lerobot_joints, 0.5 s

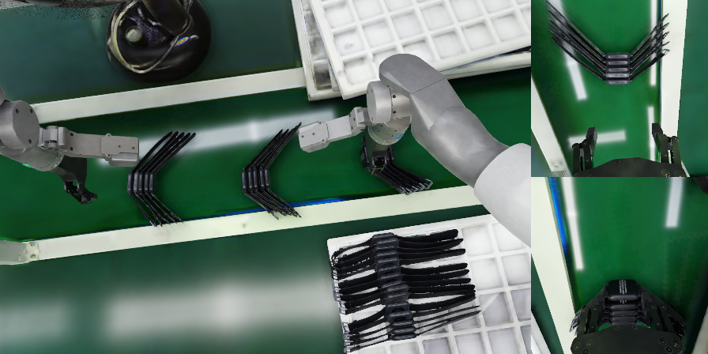R joints 78 21 -112 -49 22 24 60, 518 -204 42, 0 0 -100, 100 2 0, 50. L joints -97 35 127 -61 -30 16 -64, 521 308 127, 0 -1 -100, -100 4 0, 72. Camera 295 -39 863, 24 5 -97, -11 -99 -8
{"right_j1.pos": 78.0, "right_j2.pos": 21.4, "right_j3.pos": -112.3, "right_j4.pos": -49.4, "right_j5.pos": 21.6, "right_j6.pos": 23.5, "right_j7.pos": 59.7, "right_grip.pos": 69, "left_j1.pos": -96.7, "left_j2.pos": 35.2, "left_j3.pos": 126.9, "left_j4.pos": -61.4, "left_j5.pos": -30.1, "left_j6.pos": 15.9, "left_j7.pos": -64.0, "left_grip.pos": 100}

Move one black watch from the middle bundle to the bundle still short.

{"right_j1.pos": 82.7, "right_j2.pos": 26.6, "right_j3.pos": -112.4, "right_j4.pos": -60.0, "right_j5.pos": 21.6, "right_j6.pos": 28.3, "right_j7.pos": 61.0, "right_grip.pos": 68, "left_j1.pos": -96.7, "left_j2.pos": 35.2, "left_j3.pos": 126.9, "left_j4.pos": -61.4, "left_j5.pos": -30.1, "left_j6.pos": 15.9, "left_j7.pos": -64.0, "left_grip.pos": 100}
